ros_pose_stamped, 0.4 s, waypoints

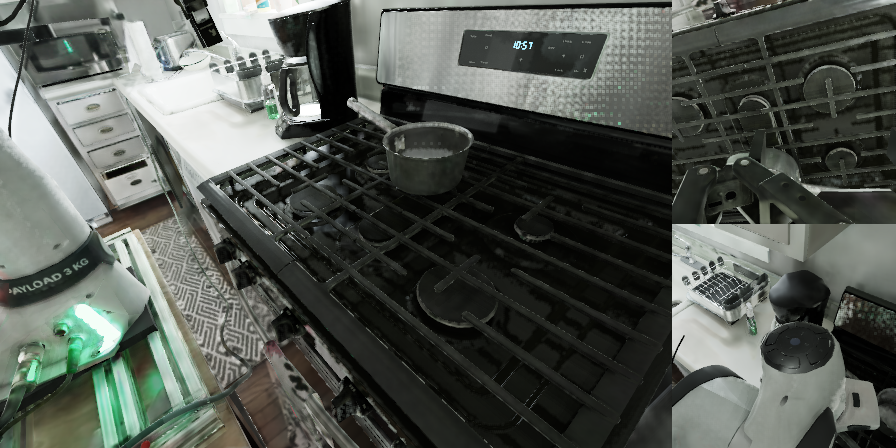R 300 8 307, 15 -14 -98, 25 96 -10, 88. Camera 128 -504 367, 43 67 -60, 78 -61 -12
pose: {position: {x: 0.3001, y: 0.0081, z: 0.3069}, orientation: {x: 0.121, y: 0.987, z: -0.063, w: 0.082}}
gripper: {position: 0.0881}

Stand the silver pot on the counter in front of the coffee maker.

pose: {position: {x: 0.3334, y: -0.0305, z: 0.2869}, orientation: {x: 0.121, y: 0.987, z: -0.063, w: 0.082}}
gripper: {position: 0.0822}
